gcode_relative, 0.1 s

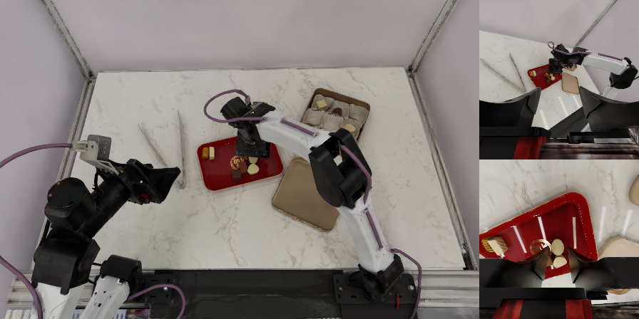R 381 -7 32, 40 -5 -92, -10 -99 1, 42. L 183 194 312, 85 -51 -13, -38 -78 50, 87. Camera -169 7 955, 50 3 -86, 0 -100 -3

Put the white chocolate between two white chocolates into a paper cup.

T1 G91 G1 X-0.4 Y-0.4 Z-3.3 A-0.2 B0.2 C0.0 S41.9
